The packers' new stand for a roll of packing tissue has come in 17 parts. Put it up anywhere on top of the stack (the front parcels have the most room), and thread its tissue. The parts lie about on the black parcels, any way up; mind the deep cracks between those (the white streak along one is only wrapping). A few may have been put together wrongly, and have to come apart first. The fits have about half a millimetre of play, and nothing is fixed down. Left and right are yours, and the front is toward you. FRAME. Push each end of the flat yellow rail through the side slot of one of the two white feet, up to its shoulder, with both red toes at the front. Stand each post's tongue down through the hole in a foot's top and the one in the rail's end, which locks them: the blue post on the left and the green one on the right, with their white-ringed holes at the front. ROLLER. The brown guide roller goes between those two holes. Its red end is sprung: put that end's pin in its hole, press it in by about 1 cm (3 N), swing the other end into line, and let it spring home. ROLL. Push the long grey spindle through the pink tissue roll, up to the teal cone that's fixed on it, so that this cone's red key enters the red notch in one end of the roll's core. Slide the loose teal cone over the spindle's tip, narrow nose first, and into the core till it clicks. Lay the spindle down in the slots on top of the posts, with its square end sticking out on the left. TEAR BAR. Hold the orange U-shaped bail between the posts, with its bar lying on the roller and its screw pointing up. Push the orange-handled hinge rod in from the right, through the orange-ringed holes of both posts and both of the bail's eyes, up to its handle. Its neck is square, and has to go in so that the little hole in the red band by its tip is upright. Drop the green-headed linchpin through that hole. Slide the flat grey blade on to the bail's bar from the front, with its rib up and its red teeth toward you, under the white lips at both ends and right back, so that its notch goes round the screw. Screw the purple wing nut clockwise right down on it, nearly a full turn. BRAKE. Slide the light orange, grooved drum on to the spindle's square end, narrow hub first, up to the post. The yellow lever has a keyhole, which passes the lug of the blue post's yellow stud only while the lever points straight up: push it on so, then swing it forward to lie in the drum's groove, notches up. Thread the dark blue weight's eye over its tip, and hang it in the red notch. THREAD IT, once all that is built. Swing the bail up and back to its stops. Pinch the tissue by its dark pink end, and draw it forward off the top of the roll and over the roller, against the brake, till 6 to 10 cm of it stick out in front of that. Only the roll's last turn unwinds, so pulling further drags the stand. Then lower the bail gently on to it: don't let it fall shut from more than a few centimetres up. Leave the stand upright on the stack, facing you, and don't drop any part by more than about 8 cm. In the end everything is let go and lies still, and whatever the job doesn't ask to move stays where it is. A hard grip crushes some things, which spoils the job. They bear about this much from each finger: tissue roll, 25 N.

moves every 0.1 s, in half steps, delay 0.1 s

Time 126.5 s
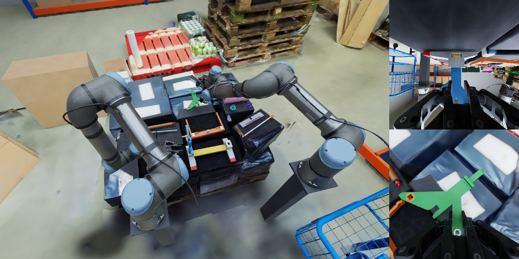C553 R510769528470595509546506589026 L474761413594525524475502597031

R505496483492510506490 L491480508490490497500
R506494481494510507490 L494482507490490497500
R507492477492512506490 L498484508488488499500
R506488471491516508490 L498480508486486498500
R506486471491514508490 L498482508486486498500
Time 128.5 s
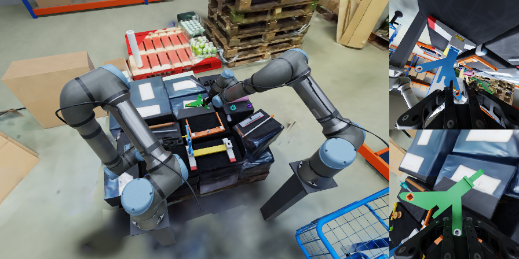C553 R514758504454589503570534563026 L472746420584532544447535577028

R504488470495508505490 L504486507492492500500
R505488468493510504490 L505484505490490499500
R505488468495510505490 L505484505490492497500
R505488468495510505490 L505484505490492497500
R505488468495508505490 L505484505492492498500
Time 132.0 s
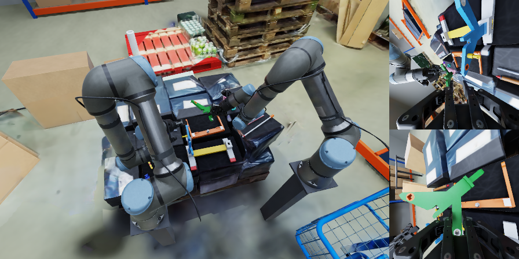C553 R521737460432573507573568505026 L480722433560555558426565515028

R505490476489518509490 L518478518484484498500
R505494476490516507490 L516482515484484498500
R504502485493508504490 L518480518484486498500
R502504492 L518484518484486498500
R502506499 L519482520484484498500
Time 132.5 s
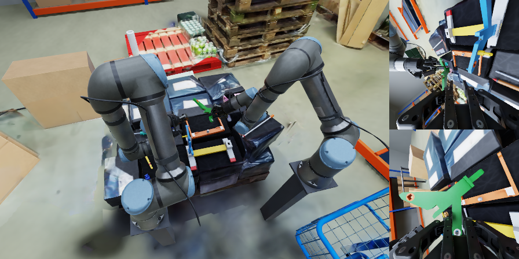C553 R521735456429569510569572493026 L484717438554562558426568496028

R502504499 L518484518484484498500
R502504499 L521486521490490497500
R502504499 L521490521
R502504499 L523492521
R502504499 L523492521498498499500
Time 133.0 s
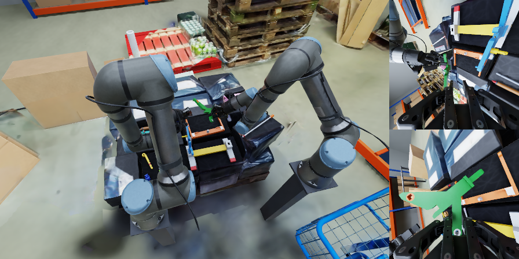C553 R521735456429570510569572493026 L488714442550565557428568486028

L525490522
L523490521
L523490521498500501500
L521492521
L515494513
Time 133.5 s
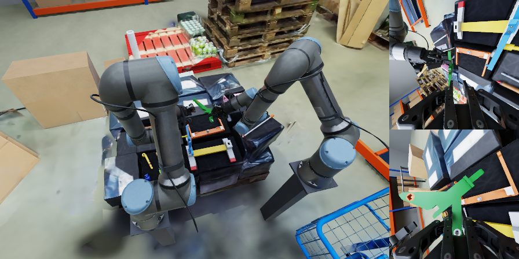C553 R521735456429570509569572493026 L493712447550566557428568485028

L514500510
L515504513
L518506516
L515506515
L513504512
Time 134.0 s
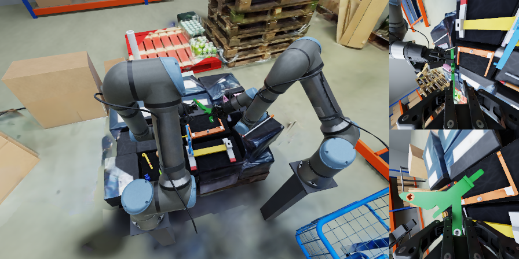C553 R521735456429570509569572493026 L496712450550566557428568484028

L514504510
L514504508
L512506508
L510504509
L509504507
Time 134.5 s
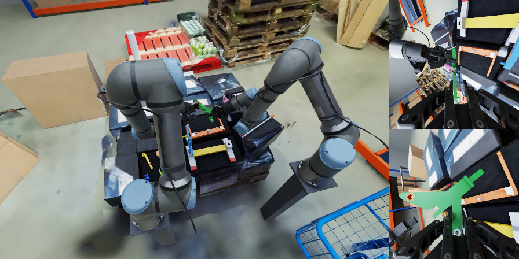C553 R521735456429570509569572493026 L498713453550566557428568484028

L509502507
L507504504
L507504504
L507504504
L507502504
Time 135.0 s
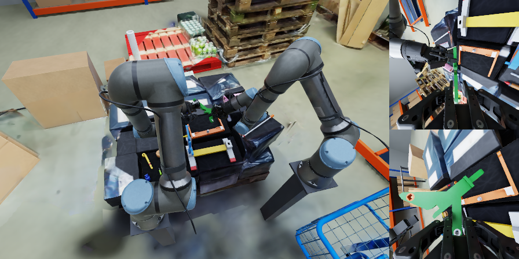C553 R521735456429570509569572493026 L500713454550566557428568484028

L505504504
L506504502
L506504502
L508502502
L505504504
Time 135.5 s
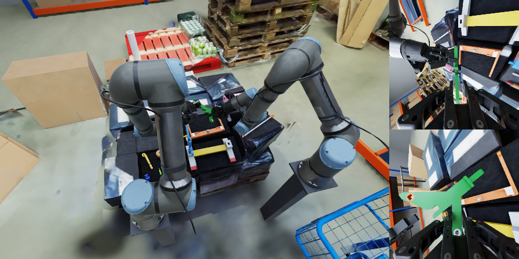C553 R521735456429570509569572493026 L501713455550566557428568484028

L505504504
L506504502
L506502502
L506504502
L505504504
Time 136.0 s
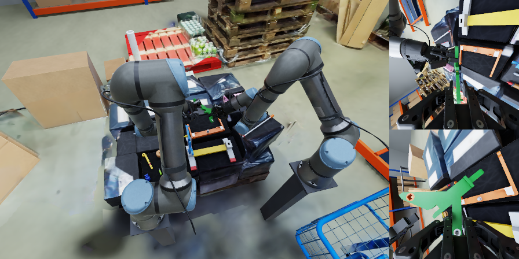C553 R521735456429570509569572493026 L502713456550566557428568484028

L506504502
hold
hold
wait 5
L505508505
L509514513
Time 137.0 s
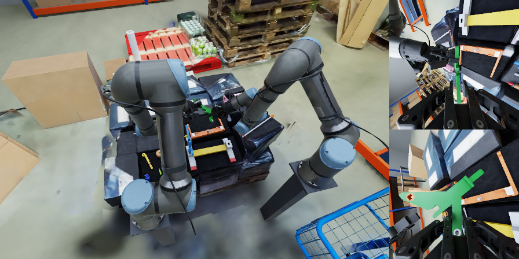C553 R521735456429570509569572493026 L502714456550566557428568484028

L514520516
L513516514500498500500
L511514512
L509512511
L509514511
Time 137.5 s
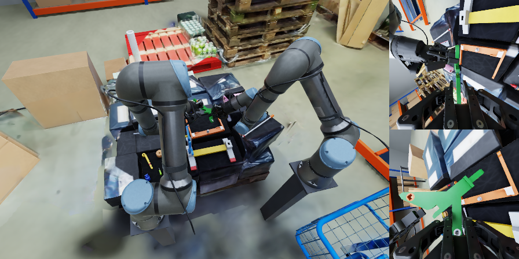C553 R521735456429570509569572493026 L505717459549566557428568484028

L508512509
L508510509
L506508508
L506508508
L505508505
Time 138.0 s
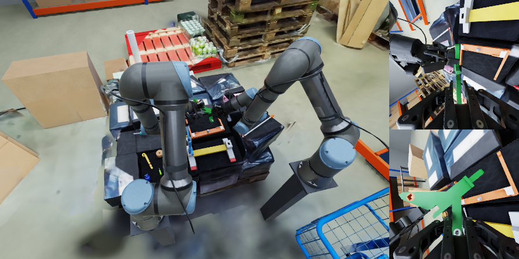C553 R521735456429570509569572493026 L507720461549566557428568484028

L505506505
L505506505
L505504505
L505506505
L503504505
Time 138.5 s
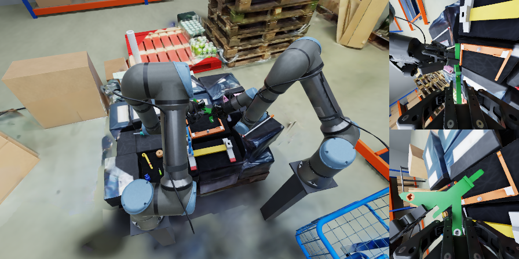C553 R521735456429570509569572493026 L508721463549566557428568484028

L503504503
L503504503
L503504503
L503504505
L501502502
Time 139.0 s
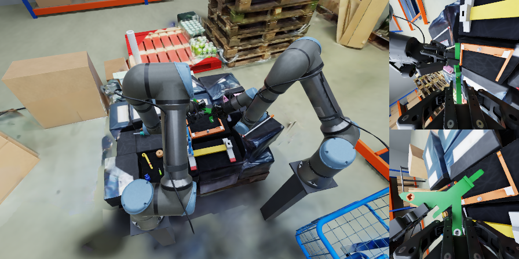C553 R521735456429570509569572493026 L508722463549566557428568484028

L503502503
L503502503
L503504503
L501504502
L501504502
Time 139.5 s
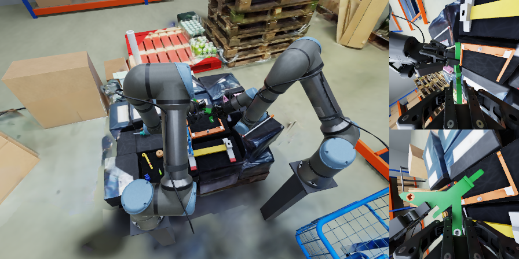C553 R521735456429570509569572493026 L509723464549566557428568484028

L503502505
hold
hold
hold
hold
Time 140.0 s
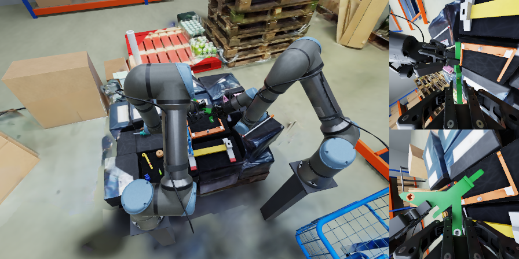C553 R521735456429570509569572493026 L509724465549566557428568484028

L499502498
hold
hold
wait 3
L500500500498500499472
L500500500498500499472
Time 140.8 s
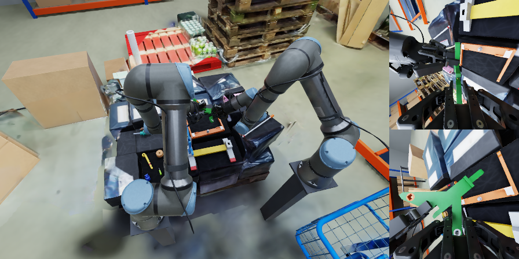C553 R521735456429570509569572493026 L509724464549566557428568484027

L500500500498500499473
L499498502502500499487
L499498502502500499487
L500498500500500500487
hold
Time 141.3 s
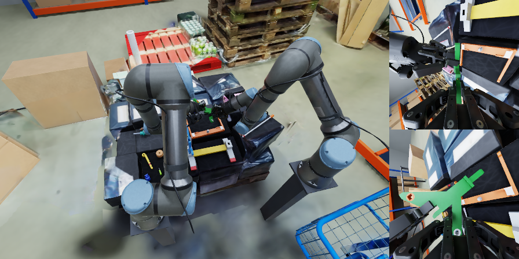C553 R521735456429570509569572493026 L509724464550566557429568484013

hold
hold
hold
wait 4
R500502500501500498516
R500502500501500498516
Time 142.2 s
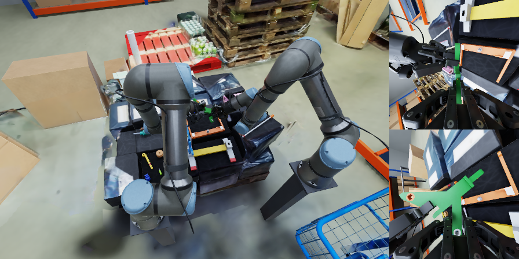C553 R521735456429569509569572493026 L509724464549566556428568483013

R500502500501502498516
R500498500500500500509
hold
hold
hold
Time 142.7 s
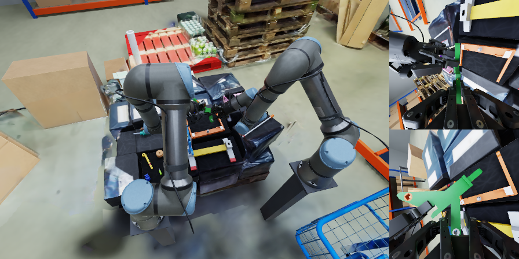C553 R521735456429570509570571493042 L509724464549566556428568483013

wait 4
R507492498
R516484496
R516486496
R518486497
R520484497
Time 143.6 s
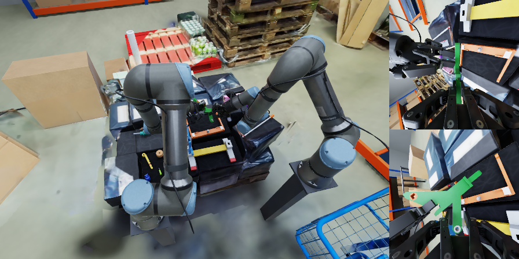C553 R523733456429570510570571493042 L509724464549566556428568483013

R526478495
R526480495
R520484495
R520484497
R522482496
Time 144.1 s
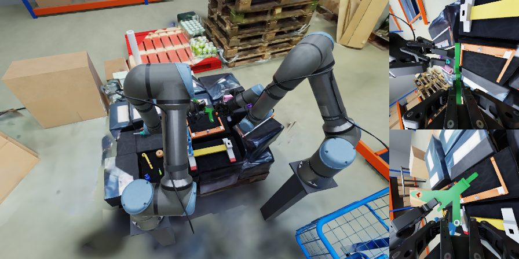C553 R528728455429570510570571493042 L509724464549566556428568483013

R526480495
R526480495
R520484497
R511492497
R505500497
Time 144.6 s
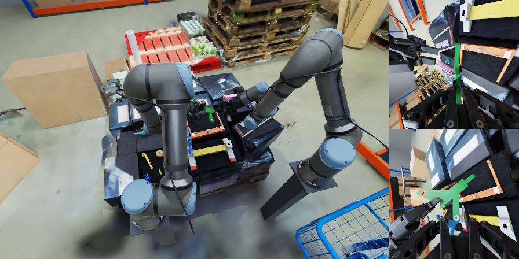C553 R532724455429570510570571493042 L509724464549566556428568483013

R502502499
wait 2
R508510494495494503500 L508498494496500505490
R517518490493490504500 L515498490491502510490
R522524488489486503500 L523494486488504513490
R522524488489486501500 L521494485488506513490
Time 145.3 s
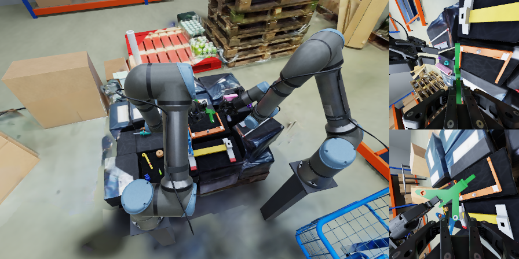C553 R534725454428569505569572494042 L511724463547570553426564481013

R518522488491486502500 L520492487490506514490
R520522489493490502500 L520492487490504512490
R520522489494492500500 L522490488493502510490
R522524488494492500500 L523492486493502509490
R523526486494490500500 L523492486493504509490
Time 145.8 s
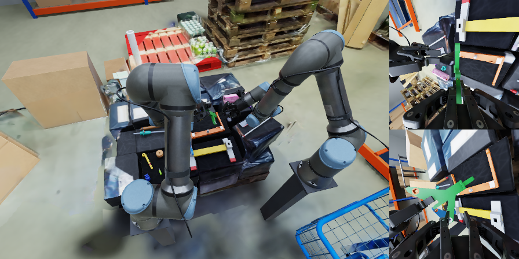C553 R539730451427568494568573495042 L516723459542579545420555478013

R523526486493490502500 L523492486491504508490
R521526485493492502500 L523490486493502509490
R520524487493492502500 L523490486493502509490
R517520490494494500500 L518490488496502507490
R519520491494494500500 L520490489494502507490
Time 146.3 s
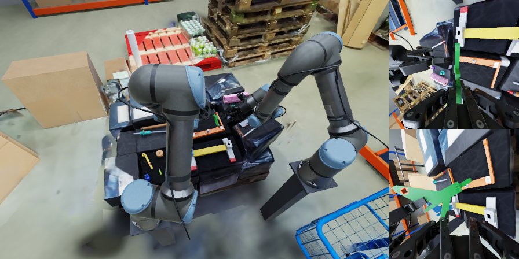C553 R544735448427566485567574497042 L521722456538584539416549477013

R518522488496494501500 L522492488494502507490
R520524487496492501500 L528492483493502509490
R520524487496492501500 L526492482493504509490
R522524488494494500500 L526490482493504509490
R522524488493494502500 L525490484493504509490
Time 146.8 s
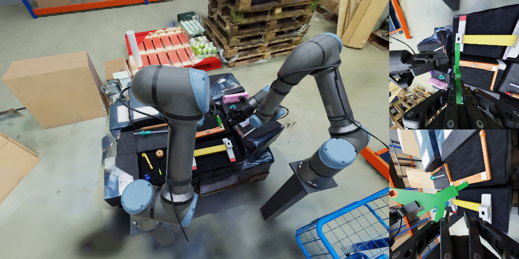C553 R548739445427565479567574497042 L526721452533588534413542476013

R522524488493492502500 L528490483493502509490
R520522489496492501500 L523492486493502509490
R517522490496494501500 L523494486494502507490
R520522489496494501500 L525494484493502509490
R522524488493494502500 L528494483493502509490
